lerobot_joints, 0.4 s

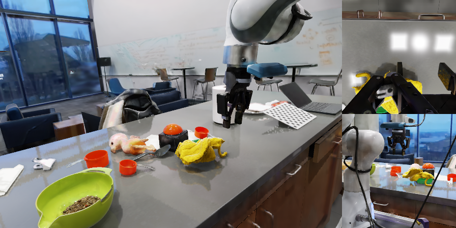R joints -1 -40 -4 -156 1 121 -4, 349 -25 209, 7 5 -100, 3 100 5, 56. Camera 25 483 404, 74 -62 -26, -65 -75 -6
{"j1.pos": -1.3, "j2.pos": -39.5, "j3.pos": -4.5, "j4.pos": -156.3, "j5.pos": 0.9, "j6.pos": 121.4, "j7.pos": -3.8, "grip.pos": 64}

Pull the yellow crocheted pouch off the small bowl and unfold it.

{"j1.pos": -2.2, "j2.pos": -36.2, "j3.pos": -12.9, "j4.pos": -160.3, "j5.pos": 12.1, "j6.pos": 135.5, "j7.pos": -2.6, "grip.pos": 63}
